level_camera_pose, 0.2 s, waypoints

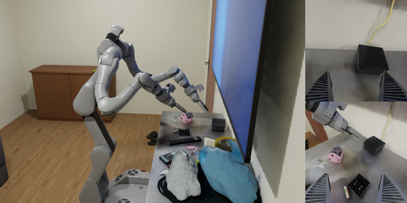R 179 690 1738, 58 67 47, 63 0 -78, 119. L 415 781 1919, 62 73 -30, -22 -20 -95, 119. Base. Camera 887, 0 34 94, 100 0 0
R545673684558567547563500422119 L604695730562573470478480405119 B500500500

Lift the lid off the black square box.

R545673685557567548563502422119 L615702714557578476478486403119
